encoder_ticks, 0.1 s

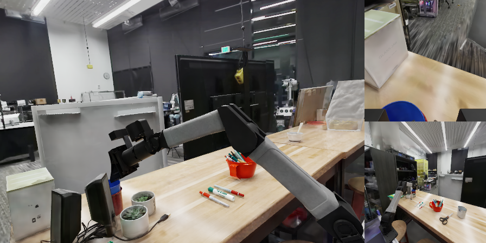R joints 23 137 119 -7 -5 0, 605 279 107, 79 44 -43, 47 -88 -4, 26. Camera -85 522 381, 77 -63 -12, -64 -76 -7
2315,3610,3403,1966,1989,2051,26

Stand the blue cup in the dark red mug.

2313,3577,3412,1928,1987,2051,25
